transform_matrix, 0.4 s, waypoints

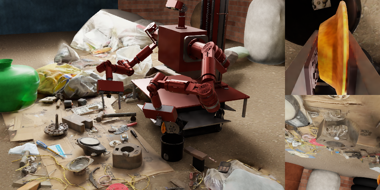R 437 -18 191, 13 70 -70, -98 1 -18, 94. L 239 329 172, -38 -30 -87, 68 -73 -5, 15. Camera 866 1674 898, -33 -88 -34, -94 35 0
right matrix: 0.123 -0.983 0.134 0.437 -0.709 0.007 0.705 -0.018 -0.694 -0.182 -0.697 0.191; gripper: 0.094
left matrix: 0.620 0.684 -0.383 0.239 0.617 -0.727 -0.300 0.329 -0.484 -0.051 -0.874 0.172; gripper: 0.015

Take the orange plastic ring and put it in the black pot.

left matrix: 0.637 0.685 -0.353 0.232 0.629 -0.727 -0.276 0.329 -0.446 -0.046 -0.894 0.127; gripper: 0.000
